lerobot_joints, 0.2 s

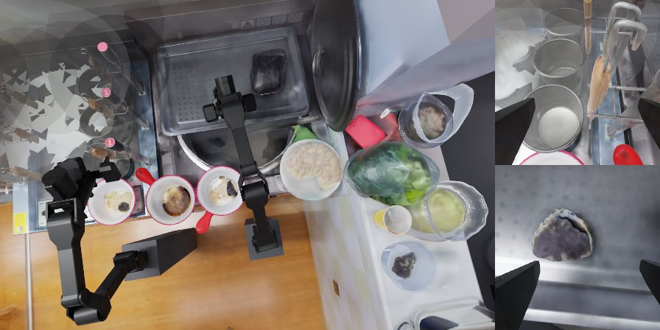R joints 6 126 122 -62 0 0, 520 -192 143, 40 5 -91, 12 -99 0, 85. L joints 1 70 74 -44 -1 0, 354 259 281, 77 3 -64, 3 -100 0, 85. Camera 128 -202 1146, 16 -3 -99, -16 -99 0
{"right_j1.pos": 6.1, "right_j2.pos": 126.4, "right_j3.pos": 122.4, "right_j4.pos": -61.9, "right_j5.pos": -0.4, "right_j6.pos": -0.4, "right_grip.pos": 99, "left_j1.pos": 1.1, "left_j2.pos": 69.8, "left_j3.pos": 74.3, "left_j4.pos": -44.1, "left_j5.pos": -0.7, "left_j6.pos": -0.3, "left_grip.pos": 99}

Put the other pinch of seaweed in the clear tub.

{"right_j1.pos": 8.9, "right_j2.pos": 128.2, "right_j3.pos": 122.7, "right_j4.pos": -61.4, "right_j5.pos": -0.5, "right_j6.pos": -0.1, "right_grip.pos": 99, "left_j1.pos": 1.1, "left_j2.pos": 69.8, "left_j3.pos": 74.3, "left_j4.pos": -44.1, "left_j5.pos": -0.7, "left_j6.pos": -0.3, "left_grip.pos": 99}
